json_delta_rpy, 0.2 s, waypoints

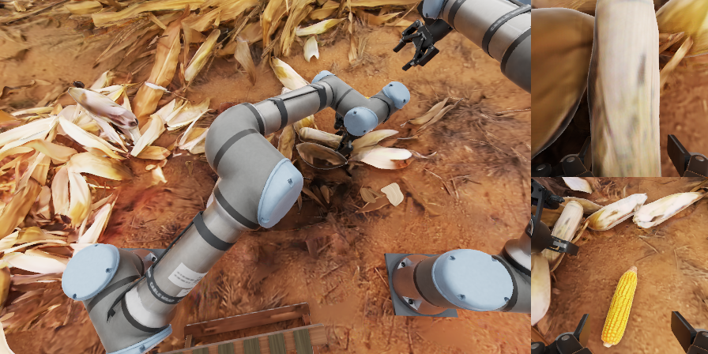R 701 -417 412, -7 52 -85, 99 13 0, 87. L 491 -227 208, 7 33 -94, 98 -20 0, 80. Camera -43 2 1047, 43 4 -90, 2 -100 -3

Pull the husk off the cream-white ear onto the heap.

{"right": {"position": {"x": -0.2, "y": 0.0, "z": -0.3}, "grip": 1.00}, "left": {"position": {"x": -3.0, "y": -1.2, "z": 0.8}, "rotation": {"roll": -1.3, "pitch": 0.4, "yaw": -0.1}, "grip": 0.92}}
